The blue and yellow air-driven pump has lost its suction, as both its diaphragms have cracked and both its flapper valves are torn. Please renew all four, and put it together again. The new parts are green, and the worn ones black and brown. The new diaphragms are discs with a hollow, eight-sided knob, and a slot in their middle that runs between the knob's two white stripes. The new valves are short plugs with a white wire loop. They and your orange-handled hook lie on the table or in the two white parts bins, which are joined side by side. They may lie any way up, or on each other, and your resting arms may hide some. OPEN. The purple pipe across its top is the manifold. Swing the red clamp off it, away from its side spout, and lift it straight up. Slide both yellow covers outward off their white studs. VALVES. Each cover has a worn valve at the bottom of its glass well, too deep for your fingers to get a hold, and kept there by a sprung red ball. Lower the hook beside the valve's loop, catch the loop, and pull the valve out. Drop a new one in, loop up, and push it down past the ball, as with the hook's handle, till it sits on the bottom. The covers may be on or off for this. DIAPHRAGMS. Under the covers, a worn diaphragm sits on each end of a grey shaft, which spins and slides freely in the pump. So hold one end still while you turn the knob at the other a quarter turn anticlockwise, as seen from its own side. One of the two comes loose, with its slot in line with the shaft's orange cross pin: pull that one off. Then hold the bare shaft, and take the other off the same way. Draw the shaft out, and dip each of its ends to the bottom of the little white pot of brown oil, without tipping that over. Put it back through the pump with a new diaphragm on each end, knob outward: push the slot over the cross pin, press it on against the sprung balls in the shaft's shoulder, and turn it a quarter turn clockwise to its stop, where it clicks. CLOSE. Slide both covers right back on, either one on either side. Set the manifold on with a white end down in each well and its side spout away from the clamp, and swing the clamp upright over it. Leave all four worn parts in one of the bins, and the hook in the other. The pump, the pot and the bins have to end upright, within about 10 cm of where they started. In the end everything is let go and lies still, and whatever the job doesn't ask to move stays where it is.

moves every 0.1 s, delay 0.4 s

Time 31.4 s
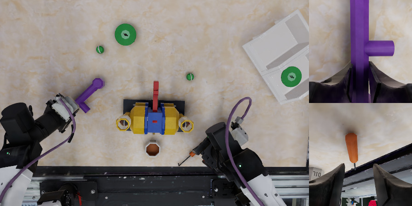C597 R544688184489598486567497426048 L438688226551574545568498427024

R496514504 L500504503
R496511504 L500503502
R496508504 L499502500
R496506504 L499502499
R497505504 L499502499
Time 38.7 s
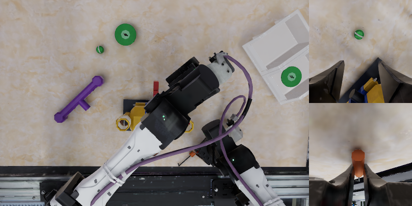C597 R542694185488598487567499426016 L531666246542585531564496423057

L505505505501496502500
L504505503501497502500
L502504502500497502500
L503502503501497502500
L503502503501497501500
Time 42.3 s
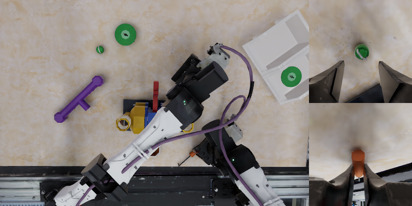C597 R542694185488598487567499426016 L535685250528589536579500439057

L503511505
L503512505
L503511505
L502508504
L501504504
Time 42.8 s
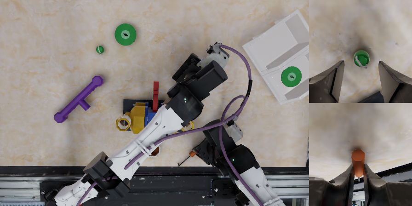C597 R542694185488598487567499426016 L535689250528589536579500439057

L501502504
L501501503
L501501503
L501501503
L500500502
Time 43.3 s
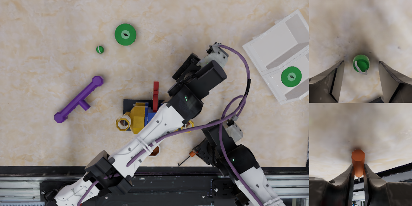C597 R542694185488598487567499426016 L536691251528589535579500439057

hold
hold
hold
hold
L499501500500500500460
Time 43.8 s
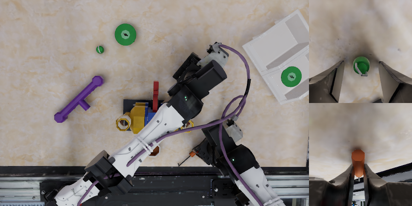C597 R542694185488598487567499426016 L536691251528589537579500439057

L499501500500500500460
L499500500500500500460
L500498500500500500475
L500498500500500500475
L500498500500500500475
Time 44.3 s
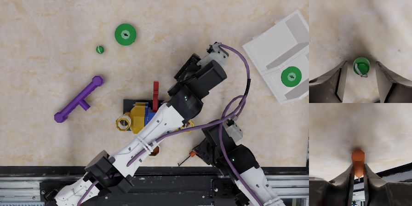C597 R542694185488598487567499426016 L536692251528589537579500439025

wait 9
R501495505 L497484497
R502489510 L495469494
R503485512 L495462493
R506467516 L494442491503499498490
R509451518 L494424491506497495490
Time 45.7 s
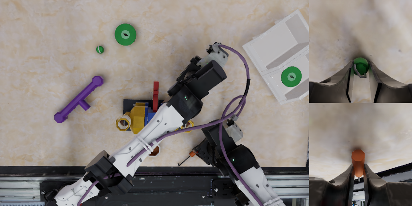C597 R542694185488598487567499426016 L536692251528589536579500439025

R508455513 L496429493506497495490
R510447511505495499490 L496420492510494492490
R513442507508492498490 L495420490512490492490
R515432512514489496490 L490419486513487492490
R517428516520487495490 L487414485514485492490
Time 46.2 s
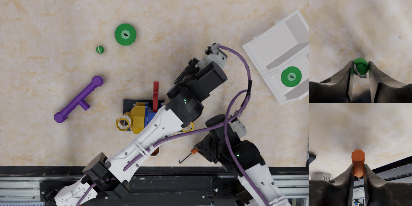C597 R543686192487598487566499425016 L533681249526589536581501441025

R519430514523485493490 L476418483513484492490
R520433512523484492490 L464426482511483494490
R519440511522485492490 L454447481506485497490
R516446510520486493490 L451463483503487498490
R515451509519487493490 L452477483500489499490
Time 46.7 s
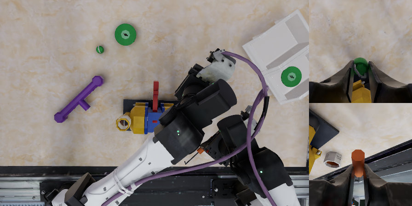C597 R545666198488599502573510432016 L531653245528580552588501452025

R513463505514490494490 L465488488499492500490
R512461506515490495490 L464492490499493501490
R511459507517490495490 L461494490498494501490
R511452510520489496490 L452496486497494501490
R509457509518491497490 L462491489499495500490
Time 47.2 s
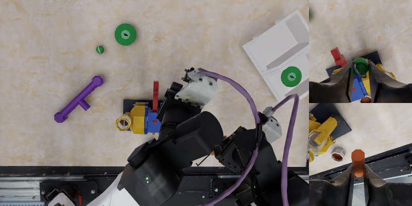C597 R548650203492597521582518446016 L516638238523578559593500464025

R509457508518491496490 L463488488499496499490
R509458508518490496490 L464491486498496498490
R508454510520489495490 L456498483496496500490
R507460509518491497490 L464499486496497500490
R504461508518492496490 L465497486496497499490
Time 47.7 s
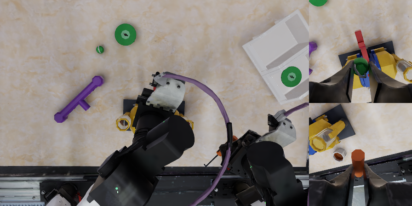C597 R550640206493594533587522456016 L502636235517580558596501472025

R501462508519491496490 L465499485496498499490
R497457510522490497490 L458504481494497500490
R498462509519492498490 L466503484495498500490
R494464510520493498490 L466502485496499500490
R489464511522493499490 L466506486495500501490
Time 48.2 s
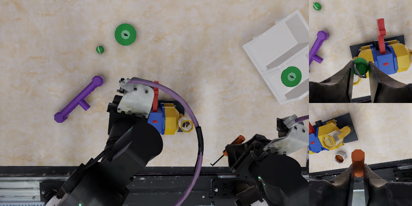C597 R550631208492589544592523469016 L488635231513582556597500477025

R482462512525492499490 L458512484494499502490
R487464512522494500490 L466509488495499501490
R483466513523495501490 L467511487495500501490
R479468514523495501490 L468513488495501500490
R470469514525493501490 L461519487494500501490
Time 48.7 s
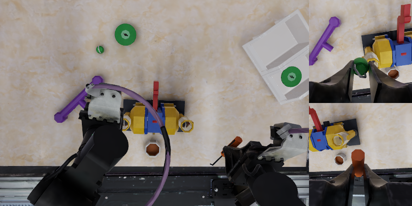C597 R545626210490584554596522484016 L473636227508585552599500485025

R477473512522496501490 L470515491495500501490
R474478514522496501490 L486508494498502500490
R470479514523496501490 L499504496499504499490
R463479514524495501490 L503504496499505499490
R458477515525494501490 L502504496499504499490
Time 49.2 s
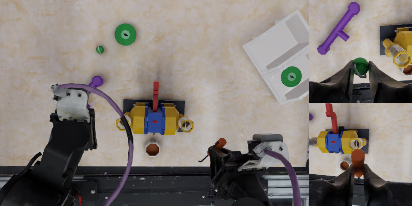C597 R535622211484574566598522499016 L457640224503588547600501492025

R456476517525494501490 L502504496499504499490
R457476517525495501490 L502504496500503499490
R456476516525494502490 L502503497500503499490
R456474515525494503490 L502500499
R457473515524494503490 L502498502
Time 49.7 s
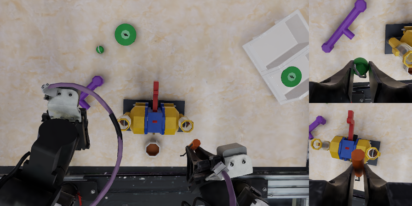C597 R520622212478562576597518514016 L457641224503589546600501491025

R455471514525494504490 L502498503
R454470513525494504490 L501499502
R456471512524494504490
R456472511523494504490
R460473511522494505490
